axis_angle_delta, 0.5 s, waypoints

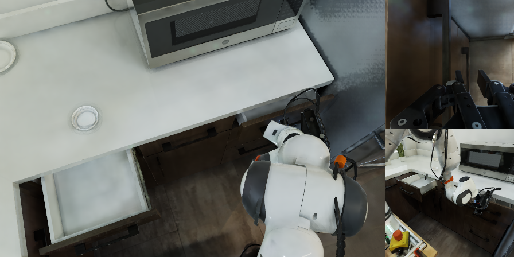R 532 -381 -126, 36 -36 -86, -93 -7 -36, 27. Camera 213 95 982, 37 -10 -92, -26 -96 0

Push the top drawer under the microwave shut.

position: 6.0 0.0 0.2; rotation: 0.28 -0.96 -0.01 1.8; gripper: 2.8
